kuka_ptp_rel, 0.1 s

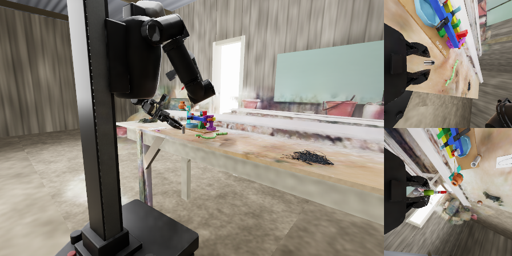R joints -30 -15 37 -125 81 -17 69, 502 78 328, 75 51 -43, -3 68 74, 19. L joints 130 124 78 -116 47 3 10, 319 -22 38, 35 -79 -50, -91 -41 0, 39. Camera -577 -840 258, 76 62 -18, 63 -77 0

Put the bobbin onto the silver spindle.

R: GRIP(4.9)
L: PTP_REL {A1 0.01, A2 0.16, A3 0.02, A4 0.10, A5 0.05, A6 0.03, A7 0.01}
L: GRIP(40.0)
